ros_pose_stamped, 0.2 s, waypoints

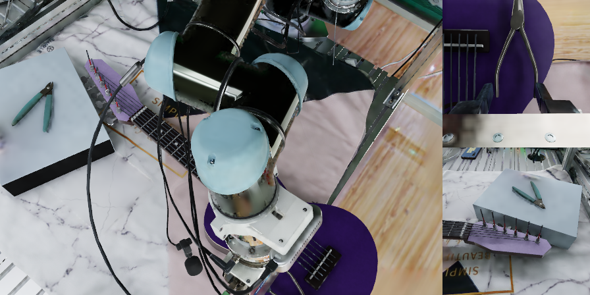R 630 374 92, -3 35 -94, 100 -3 -4, 48. Camera 795 335 758, -40 -24 -88, -61 79 6
pose: {position: {x: 0.6300, y: 0.3737, z: 0.0923}, orientation: {x: -0.709, y: -0.682, z: -0.113, w: 0.139}}
gripper: {position: 0.0479}

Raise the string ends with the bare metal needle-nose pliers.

pose: {position: {x: 0.6288, y: 0.3799, z: 0.0922}, orientation: {x: -0.708, y: -0.682, z: -0.115, w: 0.142}}
gripper: {position: 0.0250}
